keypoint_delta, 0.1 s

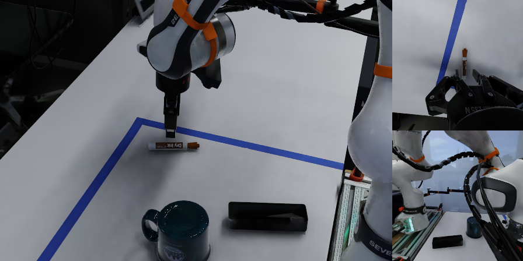R -58 765 942, -7 100 -2, -1 -2 -100, 48. Camera 828, 0 64 77, 100 0 0

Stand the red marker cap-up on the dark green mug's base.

R499496491490497500494500509
